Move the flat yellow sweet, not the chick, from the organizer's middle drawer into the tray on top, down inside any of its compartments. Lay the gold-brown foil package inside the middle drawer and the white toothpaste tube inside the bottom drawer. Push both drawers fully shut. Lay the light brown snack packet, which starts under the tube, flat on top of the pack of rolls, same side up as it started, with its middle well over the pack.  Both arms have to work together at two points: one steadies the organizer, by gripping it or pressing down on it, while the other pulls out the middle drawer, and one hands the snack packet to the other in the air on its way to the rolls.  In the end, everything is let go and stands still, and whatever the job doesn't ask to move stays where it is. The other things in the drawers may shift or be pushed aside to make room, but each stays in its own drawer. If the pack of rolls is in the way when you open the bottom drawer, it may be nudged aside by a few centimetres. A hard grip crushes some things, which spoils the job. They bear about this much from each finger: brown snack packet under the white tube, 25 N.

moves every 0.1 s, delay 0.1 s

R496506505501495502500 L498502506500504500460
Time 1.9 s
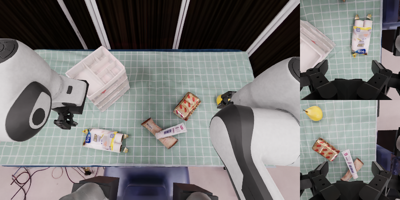C569 R563639285500600503493503400085e555558165 L437642294501600500493500400085e430557177

R492512511503490503500 L497504513500508500460
R479527524506477507500 L492509531500518500460
R466542536509467511500 L487515547500527500465
R454553543511458512500 L482522561499535501475
R448559546512454512500 L481527569498539501485
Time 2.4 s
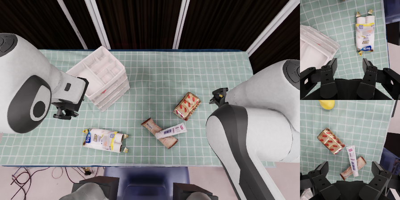C569 R556646294491599511522513403085e559556172 L434643303501600502470503404041e430555185

R443557546514451509500 L484531566498537502500
R440554545516451507500 L486532560498535502500
R438550545518451504500 L490527544498527502500
R436548544519451502500 L493522531498521502500
R436546544521451499500 L496512519499513502500
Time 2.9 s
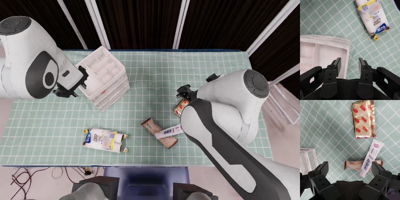C569 R532663309471594520572535440085e565551194 L430653321501600500436501423036e429550207

R440542543521455497500 L498506511500508501500
R456533537517466495500 L498501506501504501500
R458532536517468493500 L498500504501503501500
R471525530514476494500 L498501503
R465526532516474494500 L499501502
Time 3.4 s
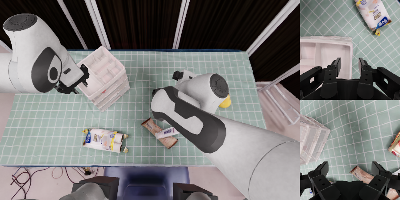C569 R512674319462589524590542488085e556551215 L429654324501600500432500427036e429549212

R473523527514479494500 L499501502
R464527530517474493500
R470525524514480493500
R460530528517475491500
R469526523514480492500
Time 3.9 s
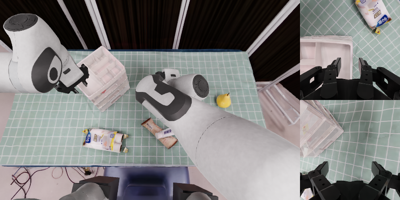C569 R500681327458586528590536523085e543554226 L429654324500600500431500428036e428549212

R460532528518475490500
R471527523514481492500
R460533528518475490500
R457537531520472489500
R452541534523470488500
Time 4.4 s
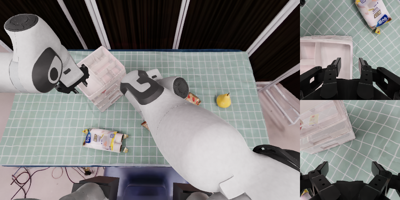C569 R486688333456584532580520557085e531561235 L429655324500600500431500428036e428549212

R461538530519476489500
R471533526515482491500
R485523520509490494500
R494513515505495496500
R499506511503499498500
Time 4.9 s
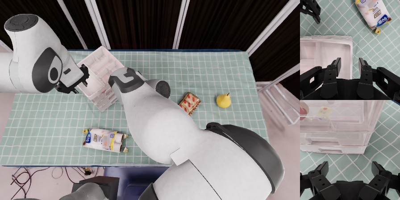C569 R475698339455582535565503576085e522569242 L429655324500600500431500428036e428549212

R501503507
R501503505
R502504504
R501504503
R500504502
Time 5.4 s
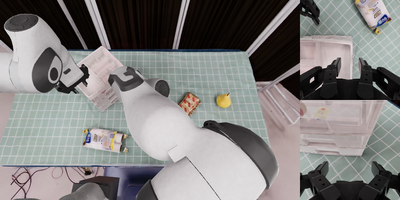C569 R475698341456582537564501576085e522571243 L429655324500600500431500428036e428549212

R500503501
R499502501
hold
hold
hold
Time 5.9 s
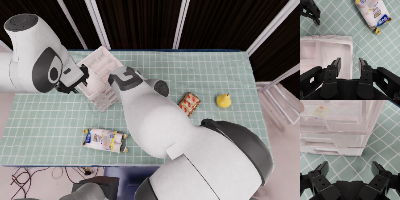C569 R475699341456582537565500576085e521572244 L429655324500600500431500428036e429549213

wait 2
R493501504 L500512499
R486503508500501500500 L499523498
R481504512 L499531497500501500500
R479506515 L498536495
R481507515499502499500 L499528495
R484506515 L499518495
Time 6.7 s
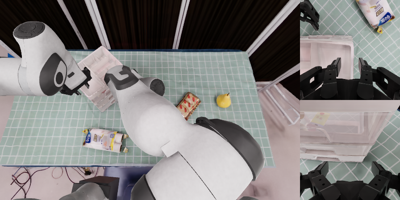C569 R469699345455581538565501576085e519574246 L429663325499600500431499428036e429550216

R489505511 L499509496
R492503507 L500504496
R495502503 L500502496500501499464
R497501501 L500502495500501499464
R498501500 L500502495500501499469
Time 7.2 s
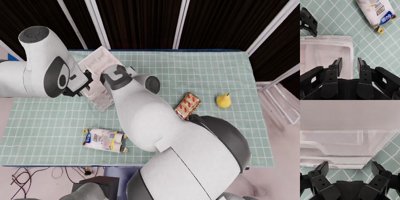C569 R467700348456581538566501575085e517577247 L429665325499600500430499428021e429550217

R498501499 L500502496500500499479
R498501499 L501500497501500499489
L502500497500500499495
L502500497500500499495
R502500501 L501500497500500499495
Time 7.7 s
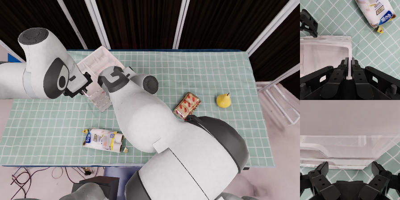C569 R466700347457582537566500575085e516577247 L428665324499600500430500429005e429550217

R502500501 L501500498
R502500501 L501500498
L501500498
L501500498
L501500499
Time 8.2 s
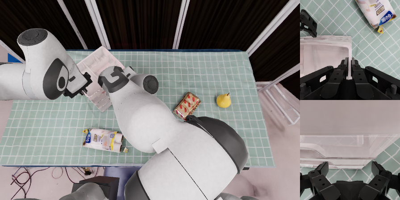C569 R466700348457582538566500575085e516577247 L428665324500600500430500428005e429550217

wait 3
R499500499500500500460
R499500500500500500460
R499500500500500500460
R500500500500500500460
R499500500500500500460
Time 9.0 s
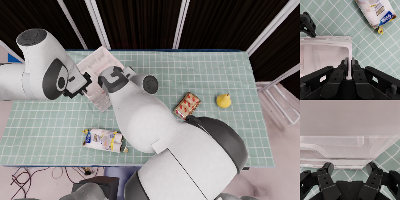C569 R466701348457582538566500575064e516577247 L428665324500600500430501428005e429550216

R499500500500500500460
R499500500500500500460
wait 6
R504499496
R508499492
R516499483
R525498475
R535498465
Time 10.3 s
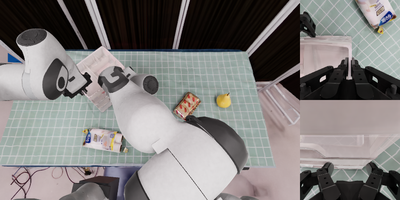C569 R467701347457582538566500575064e517576246 L429665324500600500430501428005e429550216

R543498458498499498490
R548497453497499497490
R550497451497499497490
R549497452497500497490e522472475
R548497454497500497490e521474475
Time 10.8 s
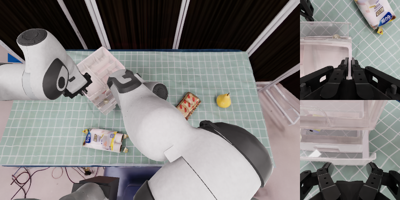C569 R478701336459584536566500575064e521570242 L429665323500600500430500429005e429550216

R542497459497500497490
R537498464498500498490
R528497472
R521497479
R515497485
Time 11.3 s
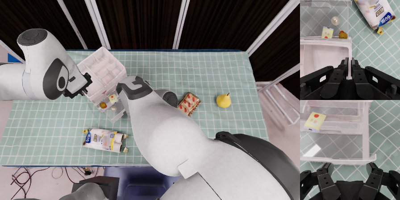C569 R487701327462586534566499575064e525565238 L429665323500600500430500429005e429550216

R512497488
R510497490
R510497490
R509497491
R506497494
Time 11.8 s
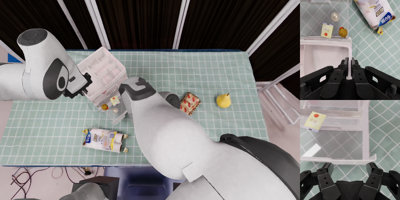C569 R490701325462586534566499575064e526564237 L429665323500600500430500429005e429550216

R503497497
R499497500
R498497502
R498497502
R498497502500499501521 L499500501500500500533
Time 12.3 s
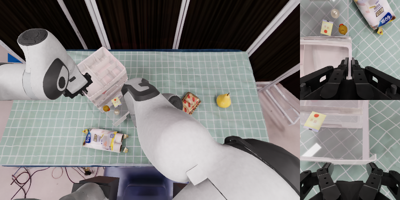C569 R491701323462586534566499575064e527563236 L429665323500600500430500429005e429550216

R498497502500499501521 L499500501500500500533
R498497502500499501521 L499500501500500500530
R498498501500499501514 L499499502501500500520
R497501499499499500505 L499498502501500500511
R498504498 L499498502
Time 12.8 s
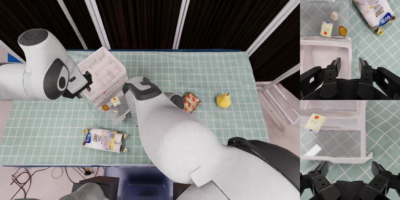C569 R491699324461585535567500575085e528563235 L429665323500600499430500429038e429550217

R499505498 L499499501
R499505498
R500505498
R500504499
R500504500
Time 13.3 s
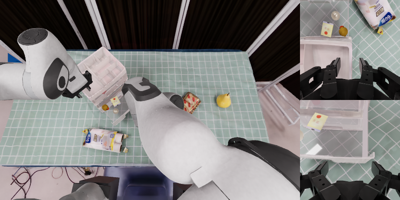C569 R490699324461586534565500576085e528563235 L429665324500600500430500429038e429550217

R501503501
R501503502
R502502501 L500496500
R503501500 L500493500
R514499497498504500500 L500482500
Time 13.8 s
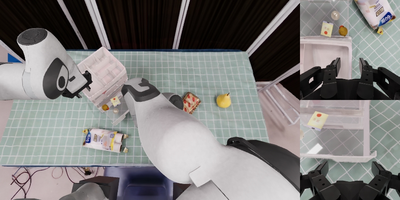C569 R490700323461586533566501575085e528563236 L429665324500600500430500429038e429550216

R524498493496508500500 L500472499
R543497494490519500500 L506468494500501501500
R556494496485528501500 L511469488500503501500
R563490499483533501500 L528475479500506503516
R552487500487529501500 L525484480500506503516
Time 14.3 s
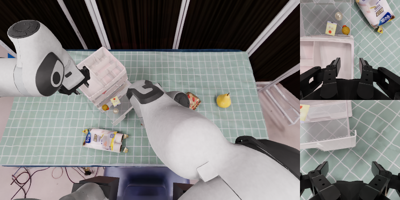C569 R504702323469591528581510558085e531562236 L431656324501600502429502430042e429550212

R552486499487530502500 L536489474501507504512
R537488497490523502500 L525495477500505503500
R542488497488527502500 L535506475501507504500
R532490497491521502500 L525507479500505503500
R542489498488527501500 L536515479502507504500
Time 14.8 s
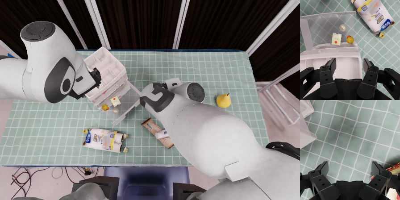C569 R523700324479595523596515525085e537559235 L443654319499600503422501437054e429550206

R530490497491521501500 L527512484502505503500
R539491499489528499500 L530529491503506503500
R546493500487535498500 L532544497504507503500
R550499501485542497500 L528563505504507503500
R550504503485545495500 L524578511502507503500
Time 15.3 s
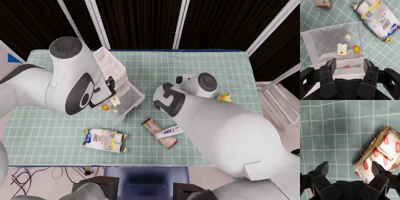C569 R540699324488598513598514484085e539559235 L454664317497600508417502444054e431550210

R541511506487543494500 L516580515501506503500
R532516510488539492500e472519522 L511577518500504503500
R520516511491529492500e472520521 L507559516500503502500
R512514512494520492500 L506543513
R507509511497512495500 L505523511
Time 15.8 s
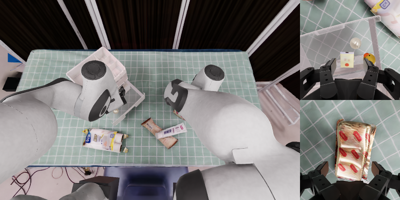C569 R552703323497600501581503441085e535561238 L458689321496600508414501449054e436551228

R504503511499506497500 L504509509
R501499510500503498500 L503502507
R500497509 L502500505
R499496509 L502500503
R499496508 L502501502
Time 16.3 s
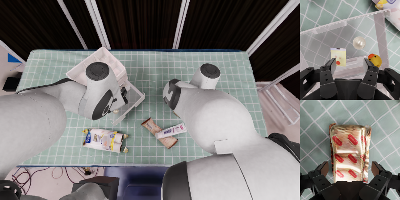C569 R553705323500600499577500436085e532564241 L458691323496600509414501450054e438552233

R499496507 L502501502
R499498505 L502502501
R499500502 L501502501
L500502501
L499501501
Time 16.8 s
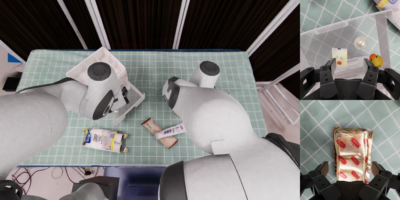C569 R553704325501600500577499437085e531564241 L459691323495599509414500450054e438552234

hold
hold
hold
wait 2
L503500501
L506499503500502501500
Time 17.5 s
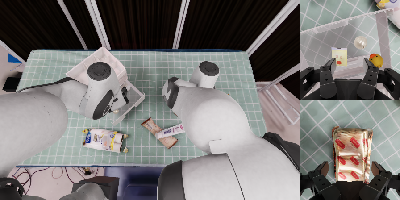C569 R553704325501600500577499436085e531565241 L459691323495599509414500449054e438553234

L511499506500503501500
L516500509500503501500
L516501508499503500500
L514501506499503500500
L509501503
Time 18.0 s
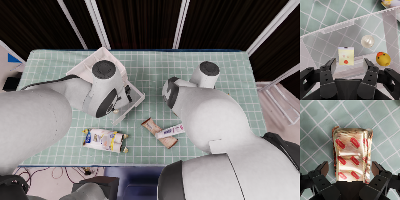C569 R553704325501600500577499436085e531565241 L463691326495599510412501453054e439553236

L505501501
L503501499
L502500498
L502500498
L502500498
L502500498
L501500498
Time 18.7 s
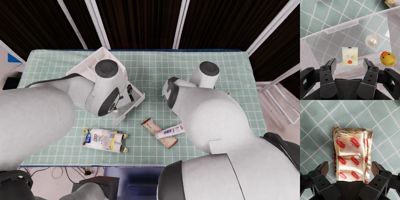C569 R553704325501600500577499436085e531565241 L465691327496599511411501454054e440554237

hold
L498500499
L498499499
hold
hold
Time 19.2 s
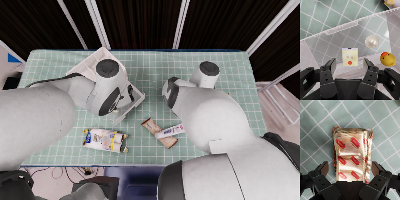C569 R553704325501600500577499436085e531565241 L464691326495599510411500454054e440554237

hold
hold
hold
hold
hold
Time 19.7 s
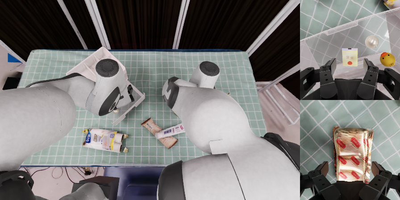C569 R553704325501600500577499436085e531565241 L465691326495599509411500454054e440554237

R501511499 L499509501
R501521499 L499517501
R503529499 L498524502
R507533501501500499500 L498528504500499500500
R509528503 L499523506
R509521505 L501516507
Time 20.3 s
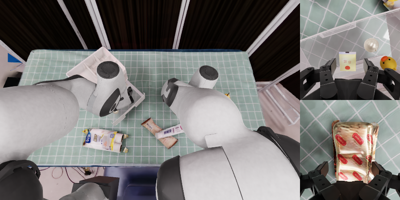C569 R551711323497600500577502436085e530567244 L464697325495600506412498453054e441555240

R508512506501500497500 L502509508
R506507508 L502504508503500499500
R505505509 L502502507504500499500
R505505509 L502502506504500499500
R504505507500500498460 L501503503503500500460
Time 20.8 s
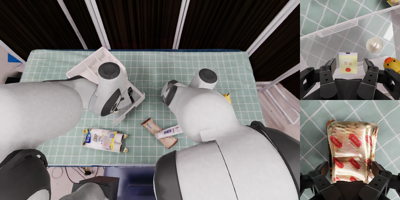C569 R552713324498600500577502436085e529568246 L464698327495600508411500454054e442556243

R504505506500500498460 L499503501501499500460
R502503504500500499460 L498503499501499501460
R501502502500500499460 L498501499500500501460
R501502500500500499460 L499501499500500500465
R501502499500500499460 L499501498500500500465
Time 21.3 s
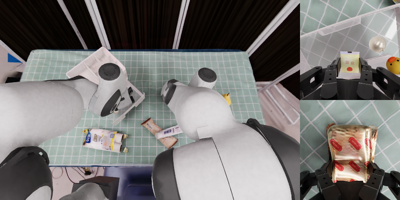C569 R553713325499600501577501436068e529569247 L464699327495599509412500453035e442556244

R501502499500501500460 L499501498500500500465
R501502499 L499501498
R501502499 L499501498
R501502499 L499501498
R501502499 L499501498
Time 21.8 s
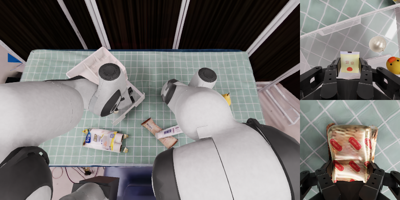C569 R553713325499600501577501436068e529569247 L464699328495599509412500453035e441556242

R501502499 L499501498
R501502499 L499500498
R501502499 L500490497
R501502499 L500480496
R500496500 L502462493500496500490
R499490500 L503445490499492500490
R494473504501500499490 L505428483498482499490
R488457508502500498490 L507418478498474498490
R476439513505501498490 L507413475498464496490
R464427514506502500490e523464453 L506412474498457496490
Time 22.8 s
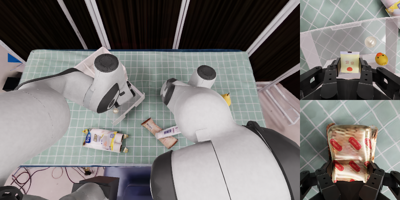C569 R552707330504600504577500437068e529567243 L464680325493599508425501434035e438552229

R454422511507502501490e531462449 L499417478498452496490
R451422507508502502490 L493423483497449496490
R450425501509503502490 L483434490497448496490
R449429497509504501490 L476444497497447496490
R448433492510504501490 L468457504497446496490
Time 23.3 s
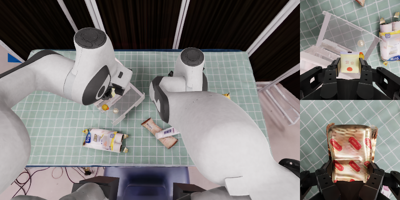C569 R535679340508598521577507437068e536558229 L458654322492600505480503402035e433549213

R447437489511504501490 L464467510497446496490
R453446488509504502490 L460481516496447496490
R460452488508504503490 L457491521496447496490
R475464490505504503490 L460506525496452496490
R486474492503504502490e537498496 L464517527496456496490
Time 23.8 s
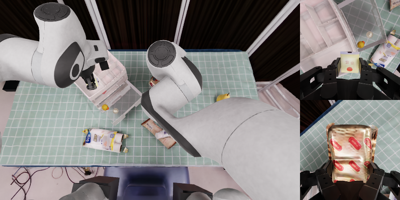C569 R515657341511592537577516438068e551552221 L439649328492600501547505412035e433550214

R497486492500504501490e523499497 L477527522496468496490
R505495493499503500490 L488533519497478496490
R509500494498503499490 L500533514498488496490
R511502494498503499490 L507530510499493496490
R510502494498503499490 L509524507500497496490
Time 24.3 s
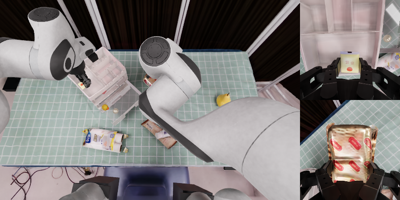C569 R512653341509592538576518437068e556552220 L430662333493600496570502429035e433551226

R510501494498502499490 L509520504500498496490
R508501494 L509511501500499496490
R505500495 L509504500500499497490
R502500496 L508498500501499497490
R500501496 L508495500501499497490
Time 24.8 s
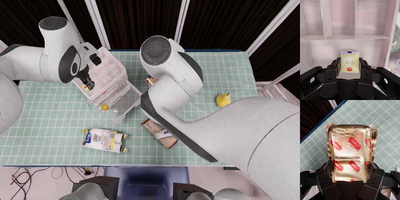C569 R515653340512592537575516435068e558552220 L430669335493600495571501430035e433552231

R499502497 L508494499501500497490
R499503497 L508494499501500497490
R499503498 L508494499500500497490
R499502500 L506494499
L505495498
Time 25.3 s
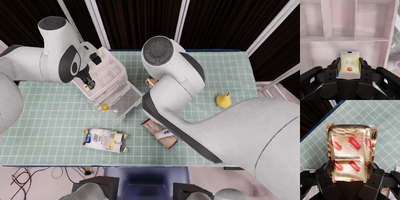C569 R515654339511593536575516435068e559552220 L432668335495600496572501431035e433552231

L503496498
L501498497
L500500497
L499501497
L499501497
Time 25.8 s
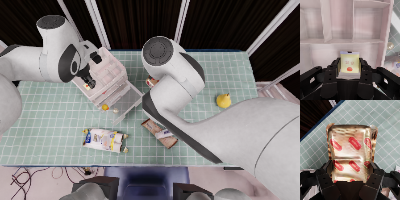C569 R515654339511593536575516435068e559552220 L432667335496600497571500430035e433551230

L499501498
hold
hold
hold
hold
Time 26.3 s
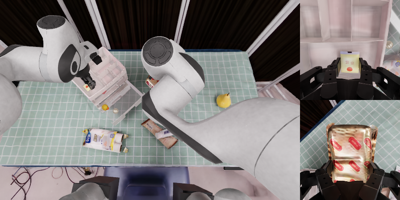C569 R514654339511593536575516436068e559552220 L432668334496600496571500430035e433551230

hold
hold
hold
hold
hold
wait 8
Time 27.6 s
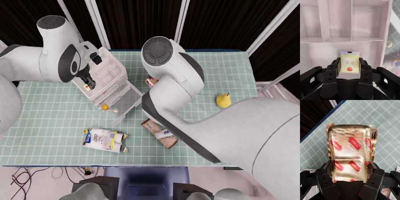C569 R514654339511593536575517436068e558552220 L432668334496600496571500430035e433551230

hold
R496502498 L500500500500500500515
R491504497501500499490 L500500500500500500515
R478509494 L500497501500500500515
R465513491503501498490 L501494501500500500509
R450517487504501497490 L501479501
